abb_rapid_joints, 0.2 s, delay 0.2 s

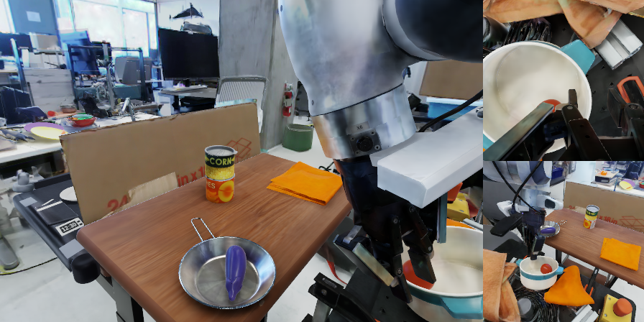R joints 7 9 13 -153 -3 135 50, 262 108 76, -43 -15 -89, 37 87 -32, 36. Camera 261 417 303, 60 -71 -36, -75 -66 5
MoveAbsJ [7.3,9.3,13.2,-153.1,-2.9,135.4,49.6], vmax, fine, tool0;
g_MoveTo 35.7;

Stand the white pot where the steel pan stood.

MoveAbsJ [8.1,10.7,12.2,-153.9,-6.5,138.3,53.8], vmax, fine, tool0;
g_MoveTo 35.6;
